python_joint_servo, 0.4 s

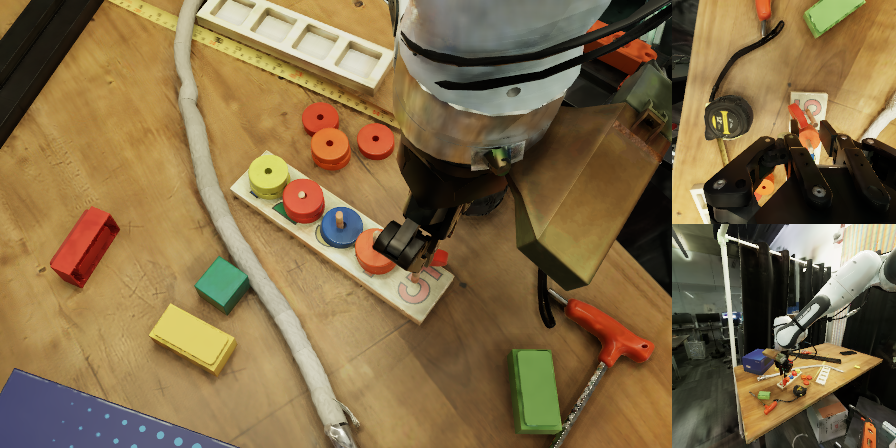R joints 8 10 4 -124 -1 135 97, 548 109 86, -1 2 -100, 100 9 -1, 25. Camera 763 201 546, -34 -30 -89, -66 75 0
arm.servo_j([0.132, 0.181, 0.065, -2.167, -0.024, 2.355, 1.696])
arm.gripper.move(0.025)

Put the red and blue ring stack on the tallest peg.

arm.servo_j([0.182, 0.205, 0.070, -2.115, -0.165, 2.263, 1.705])
arm.gripper.move(0.030)
